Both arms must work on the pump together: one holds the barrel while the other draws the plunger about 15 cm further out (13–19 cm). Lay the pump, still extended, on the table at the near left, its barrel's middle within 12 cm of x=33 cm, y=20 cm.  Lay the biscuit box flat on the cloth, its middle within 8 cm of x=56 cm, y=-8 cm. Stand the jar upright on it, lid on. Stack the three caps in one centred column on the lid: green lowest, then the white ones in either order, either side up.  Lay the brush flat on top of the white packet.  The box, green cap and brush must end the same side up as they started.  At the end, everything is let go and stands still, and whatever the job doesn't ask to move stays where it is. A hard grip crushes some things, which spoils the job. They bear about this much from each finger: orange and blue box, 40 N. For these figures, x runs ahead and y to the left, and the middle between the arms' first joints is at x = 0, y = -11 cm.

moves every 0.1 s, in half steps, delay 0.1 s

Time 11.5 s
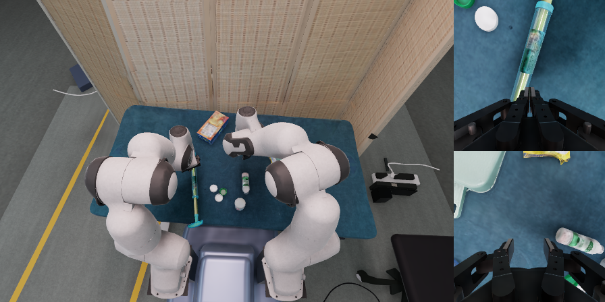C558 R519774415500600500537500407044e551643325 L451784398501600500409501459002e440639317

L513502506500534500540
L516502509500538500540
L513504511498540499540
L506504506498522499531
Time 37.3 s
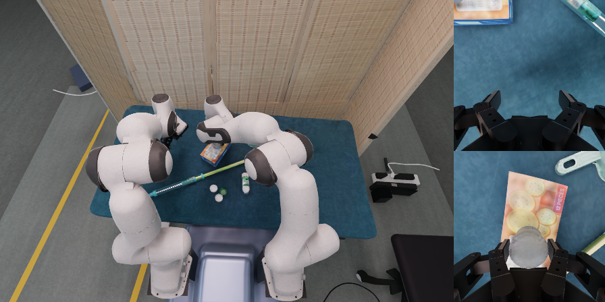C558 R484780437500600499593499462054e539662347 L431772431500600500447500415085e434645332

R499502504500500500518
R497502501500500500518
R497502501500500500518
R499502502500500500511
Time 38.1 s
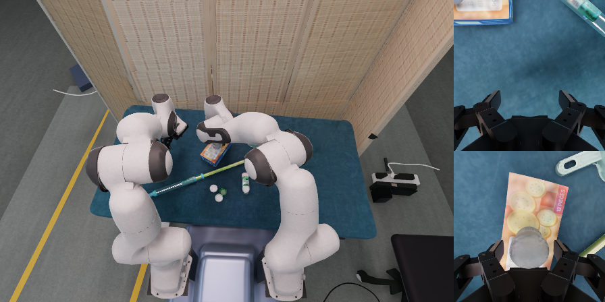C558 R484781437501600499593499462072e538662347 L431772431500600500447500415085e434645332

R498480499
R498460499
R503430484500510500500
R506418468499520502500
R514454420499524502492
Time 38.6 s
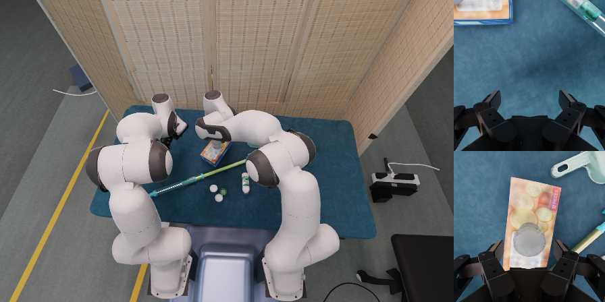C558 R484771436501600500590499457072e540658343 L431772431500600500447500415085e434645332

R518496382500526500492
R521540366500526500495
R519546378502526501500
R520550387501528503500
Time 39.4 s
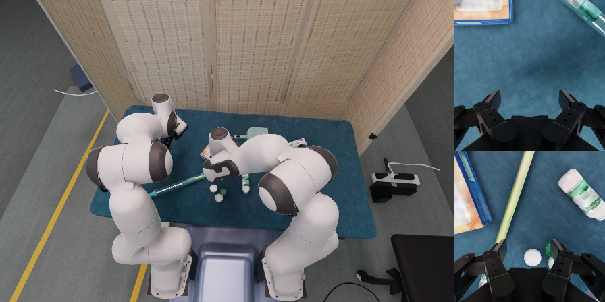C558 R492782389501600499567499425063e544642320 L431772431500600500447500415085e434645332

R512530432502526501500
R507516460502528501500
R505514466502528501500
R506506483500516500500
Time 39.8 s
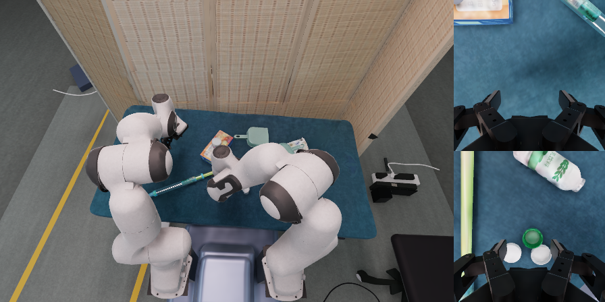C558 R494788375500600499550499413063e544641316 L431772431500600500447500415085e434645332

R504500495
R501498503
hold
hold
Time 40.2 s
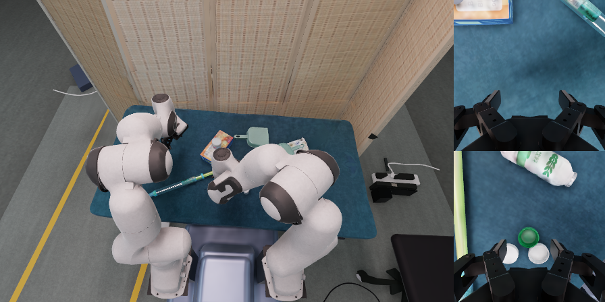C558 R494788374500600499546499411063e544641316 L431772431500600500447500415085e434645332

hold
R502520501
R502540501
R499548502
R497540503
R496522505
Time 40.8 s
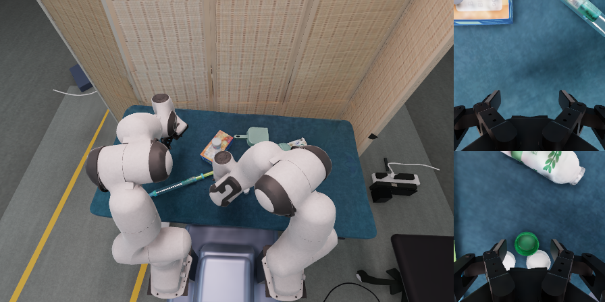C558 R495796373500600499546499411063e542644321 L431772431500600500447500415085e434645332

R499518504
R499510502502500501460
R499504502502500501460
R500500500500500500460
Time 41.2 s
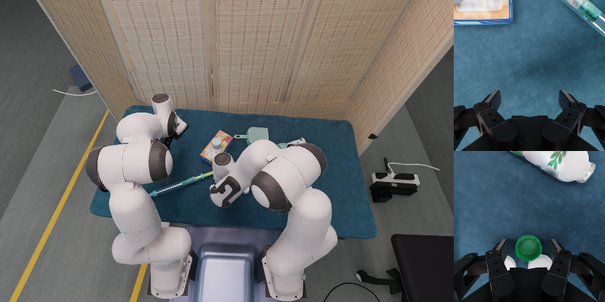C558 R494799374500600499546499411054e540645324 L431772431500600500447500415085e434645332

R500500500500500500460
R500500500500500500461
R500502500500500500464
R500502500500500500464
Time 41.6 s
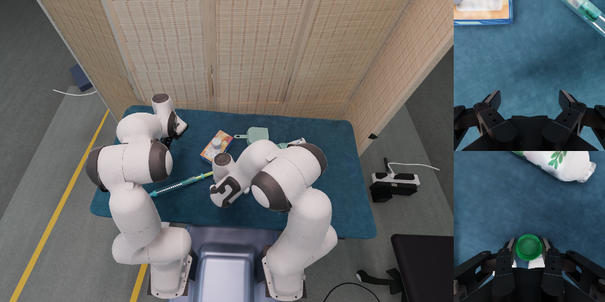C558 R494799374500600499546499411035e540645324 L431772431500600500447500415085e434645332

R499488516500500500464
R495476534
R492454563
R488444574
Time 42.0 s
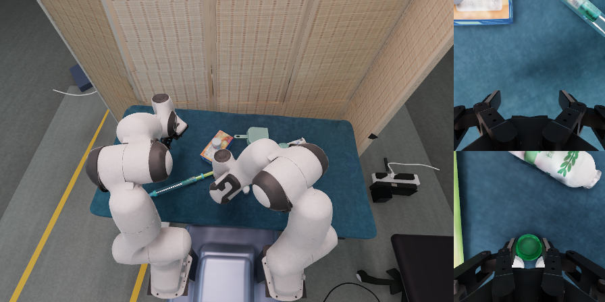C558 R494795379500600500546500411035e541645324 L431772431500600500447500415085e434645332

R485434585
R483432589
R482430593
R484432594
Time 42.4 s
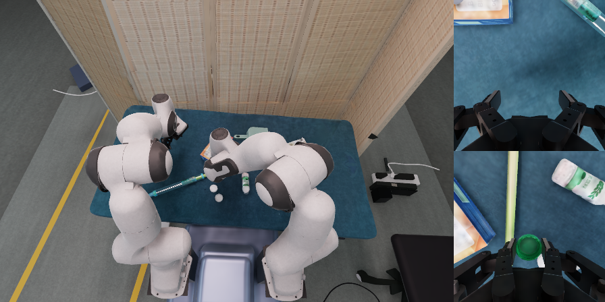C558 R491782397500600500546500411035e543645325 L431772431500600500447500415085e434645332

R483436596
R483436596
R482440599
R483446602
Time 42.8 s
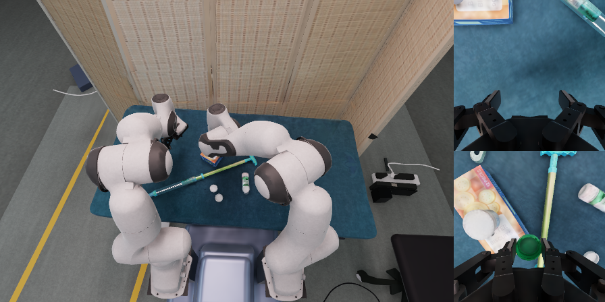C558 R488768418500600500546500411035e543647330 L431772431500600500447500415085e434645332

R484472587
R487492572
R489510545
R494514532
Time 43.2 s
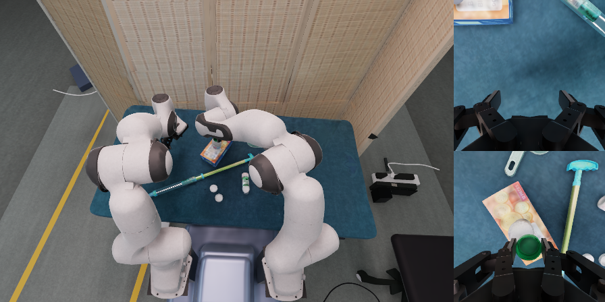C558 R486763435500600499546499411035e541654338 L431772431500600500447500415085e434645332

R496508513
R497502503
R498496499
hold
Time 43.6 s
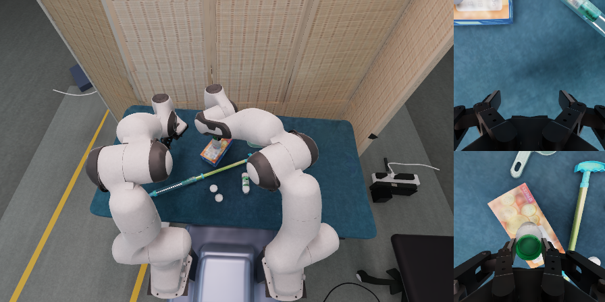C558 R485765437500600499546499411035e539656342 L431772431500600500447500415085e434645332

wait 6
R500514500
R498526499
R497536503
R497536503
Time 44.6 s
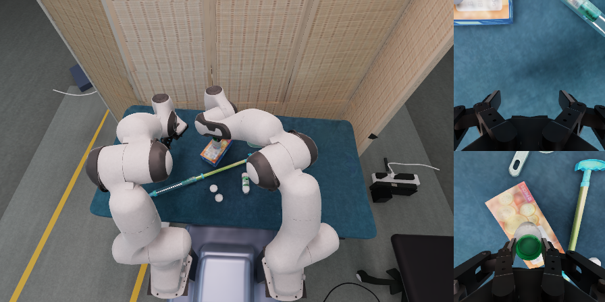C558 R485768437500600499547499411035e539657342 L431772431500600500447500415085e434645332

R499526504
R499520502
R499512504
R499510502
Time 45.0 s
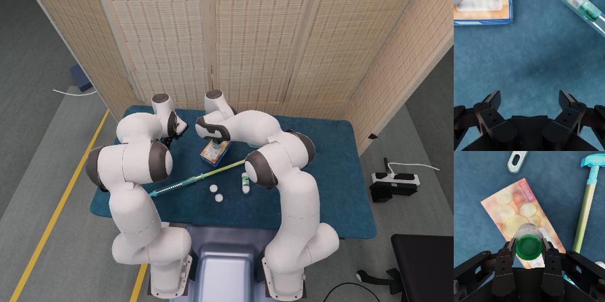C558 R485773437500600499547499412035e538659344 L431772431500600500447500415085e434645332

R499506504
R501504504
R501502504502500501521
R499502502500500500521
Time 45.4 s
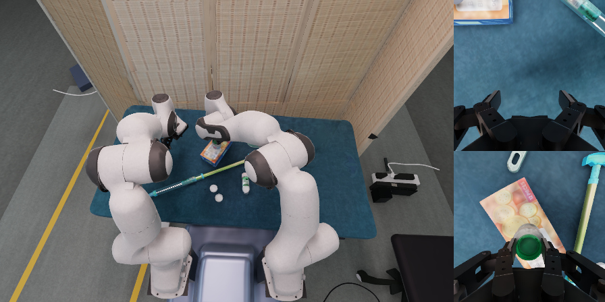C558 R485774437500600499547499412035e538659344 L431772431500600500447500415085e434645332

R499502502500500500521
R499502502500500500514
R499502502500500500505
hold
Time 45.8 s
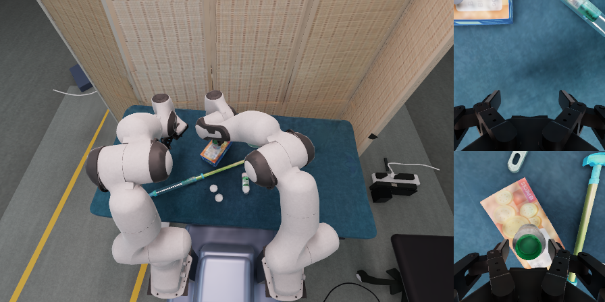C558 R485774437500600499547499412057e538659344 L431772431500600500447500415085e434645332

hold
hold
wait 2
R505482497 L517506480500500500479
R510464495 L536510459500500500479
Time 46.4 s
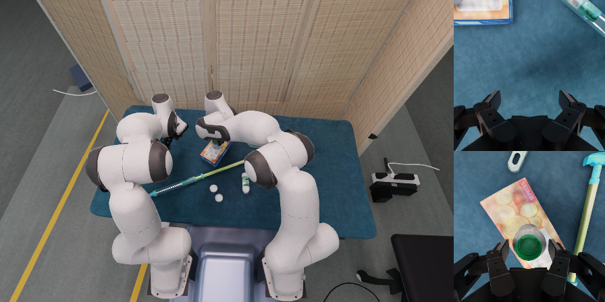C558 R485774437500600499547499412057e539659344 L431772431500600500447500415083e435645331

R540456473 L562516432500500500483
R568462453 L570518420500500500492
R597476435 L572520414
R603480431 L569520417
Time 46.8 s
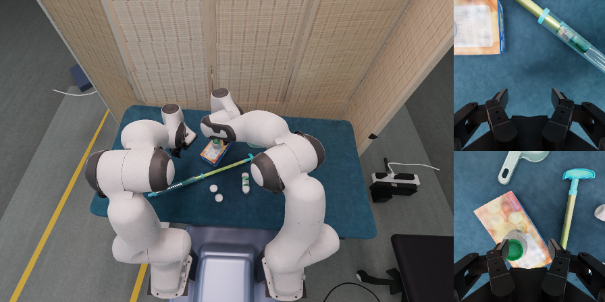C558 R495766432501600499547499412057e543652336 L444775417500600499446500416064e437642324

R607486425 L571520418
R606486427 L571520418
R605486429 L574520417
R605486429 L573520419
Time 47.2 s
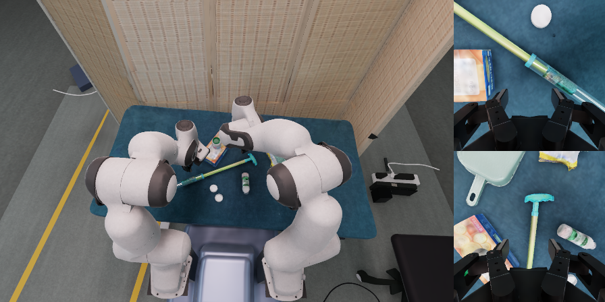C558 R518763417500600499547499412057e552642321 L459780399500600499446499416064e441639316

R603488429 L573520419
R605488429 L573520419
R584490443 L571520418
R562492457 L574520417
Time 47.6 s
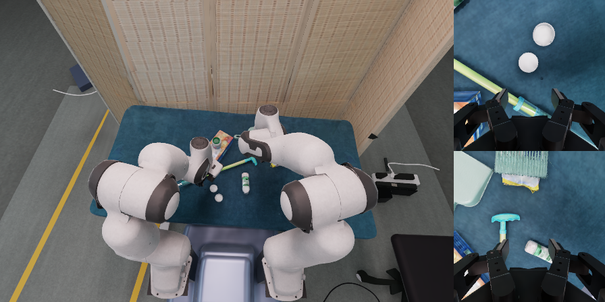C558 R540760403500600499547499412057e558637305 L474784381500600499446500416064e444637309

R537498472 L560516431
R530498478 L549512447
R514498488 L530508468
R504498495 L523506474
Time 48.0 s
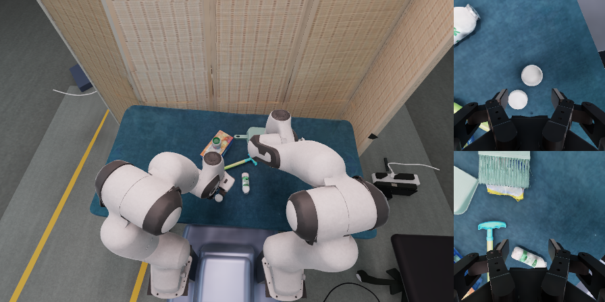C558 R548759398500600499547499412057e561636298 L486787368500600500446500416064e447637306

L513504487
L505502497
hold
hold
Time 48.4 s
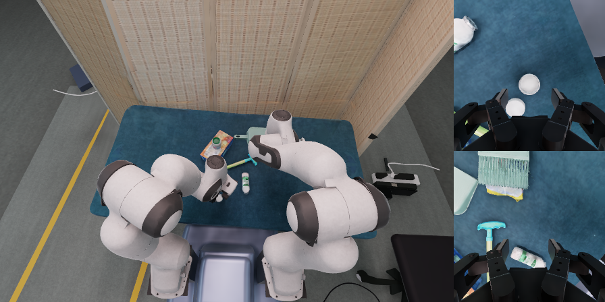C558 R548759398500600499547499412057e561636297 L488788365500600500447500415064e448637307

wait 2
L502522501
L503542499
L504550499
L503538503
L501522504
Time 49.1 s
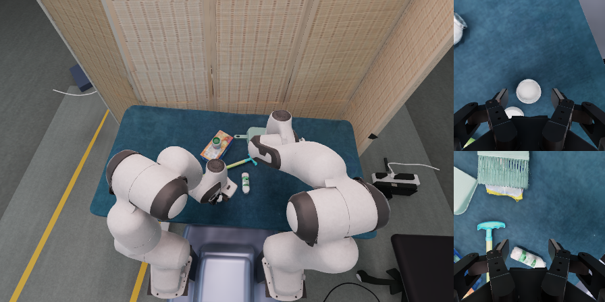C558 R548759397500600499547499412057e561636297 L489796365501600499446500416064e450640316

L500516500
L503510499502500501460
L502504501502500501460
L501500503500498500460
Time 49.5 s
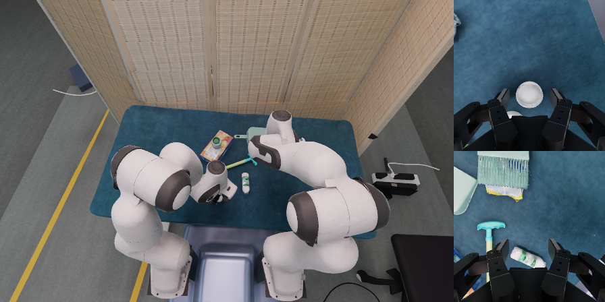C558 R548759397500600499547499412057e561636297 L489799365500600500446500416056e451641320

L499500502500498500460
L500500500500500500460
L501500498500502500463
L501500498500500500463
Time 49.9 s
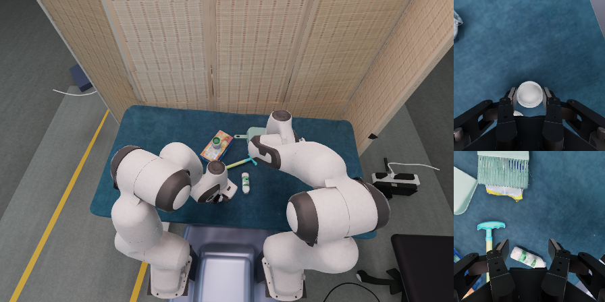C558 R548759397500600499547499412057e561636297 L489799365500600500447501415037e451641320

L501500498500500500463
L501486498
L501470498
L498446512
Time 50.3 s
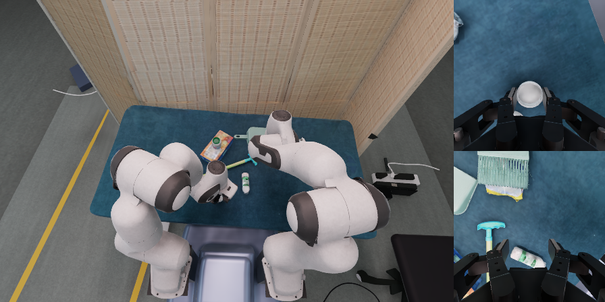C558 R548759397500600499547499412057e561636297 L489797365501600500447501415037e450641318

L494434523
L495432561
L493432590
L492444613
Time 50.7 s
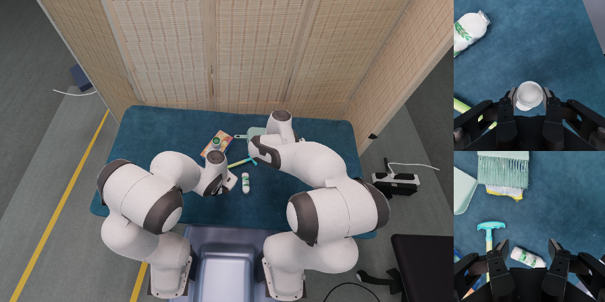C558 R548759397500600499547499412057e561636297 L489784374501600501447501415037e447637308

L492454613
L497464613
L494462616
L492460615
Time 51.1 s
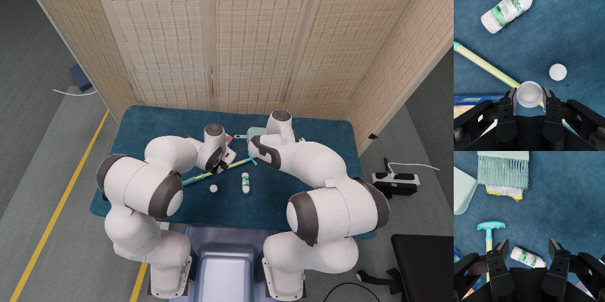C558 R548759397500600499547499412057e561636297 L487775397501600501447501415037e446639315

L494462616
L495464616
L493462618
L494468595
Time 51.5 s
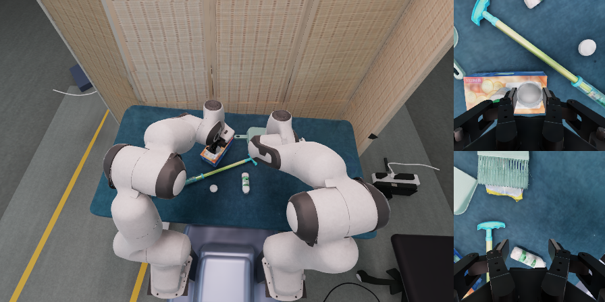C558 R548759397500600499547499412057e561636297 L485767422501600501447501415037e446643327

L498474571
L500484544
L498486537
L496492520
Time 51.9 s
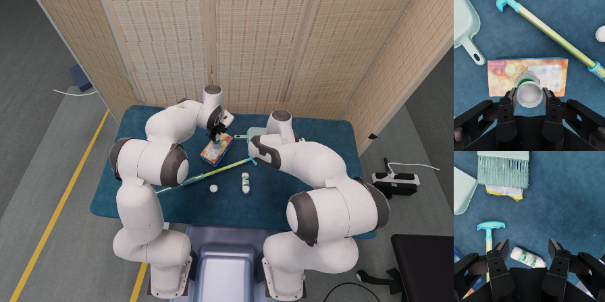C558 R548759397500600499547499412057e561636297 L485763435501600500447501415037e446648335

L498496508
hold
L500496500
L500496500
hold
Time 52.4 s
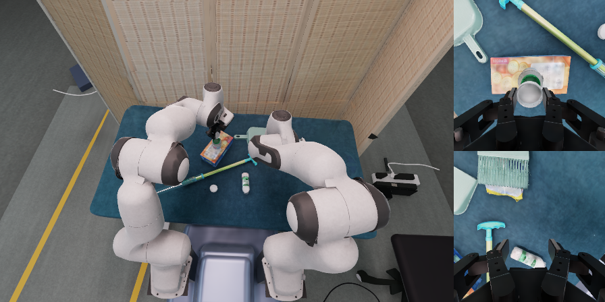C558 R548759397500600499547499412057e561636297 L485762437500600500447500415037e446648336

hold
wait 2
L500512500
L499526497
L500538500
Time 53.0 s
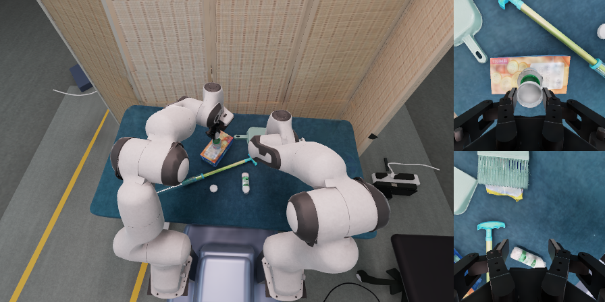C558 R548759397500600499547499412057e561636297 L485763437500600500447500416037e446648336

L499538502
L501526504
L501518503
L501512503
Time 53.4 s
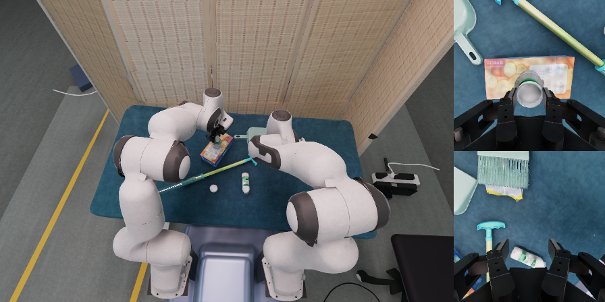C558 R548759397500600499547499412057e561636297 L484769436501600500446500416037e446650339

L499512502
L499508502
L499504502
L501502503500498500520
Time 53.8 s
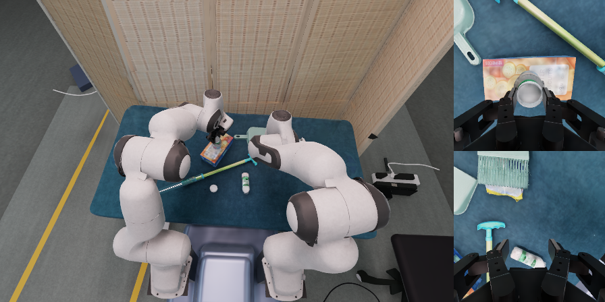C558 R548759397500600499547499412057e561636297 L484771436501600500446500416037e446651340

L501502503500498500520
L501502503500500500520
L501502503500500500513
hold
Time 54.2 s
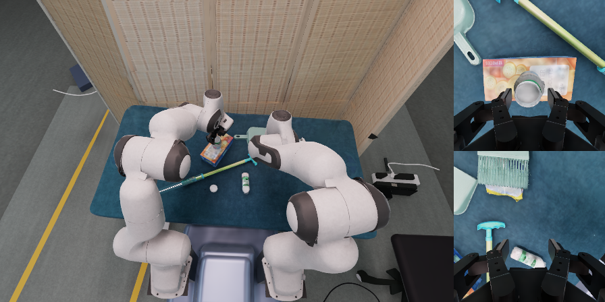C558 R548759397500600499547499412057e561636297 L485771437500600500447500415055e446651340

hold
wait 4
L501480498
L501460498
L497452463
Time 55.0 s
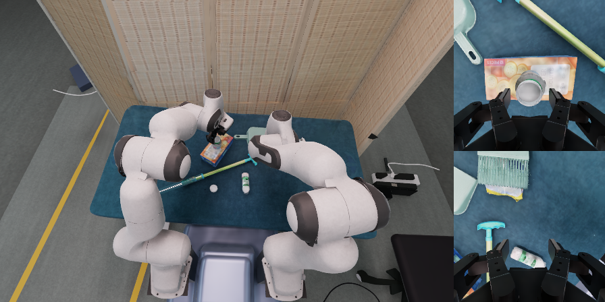C558 R548759397500600499547499412057e561636297 L485770437500600500447501415057e446650338

L496462429
L495502399498500499507
L494526395500500500507
L496546398
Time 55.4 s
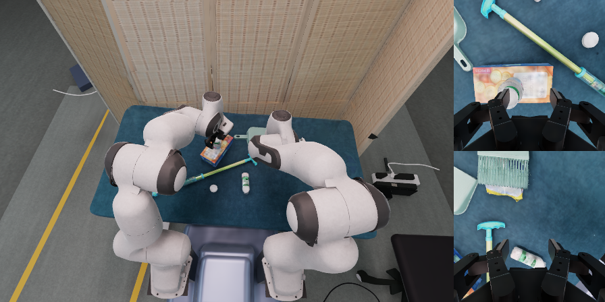C558 R548759397500600499547499412057e561636297 L484765423500600499447499415062e445643327

L495544399
L494544401
L493546401
L494548401
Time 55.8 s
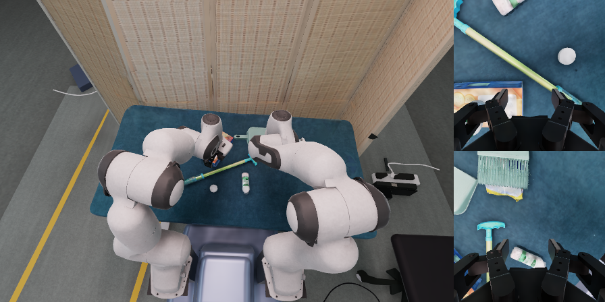C558 R548759397500600499547499412057e561636297 L483775402499600499447499415065e445640318

L496548402
L497542419
L498536436
L496526461
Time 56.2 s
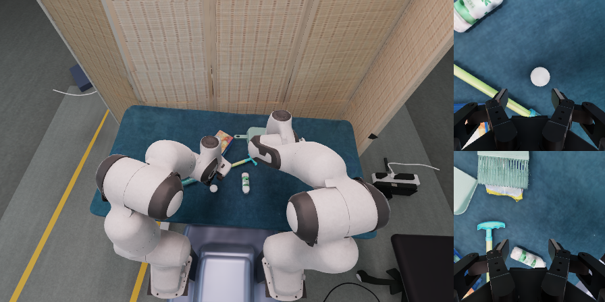C558 R548759397500600499547499412057e561636297 L482785383500600499447499415065e446638313

L497522470
L499512485
L499504496
hold
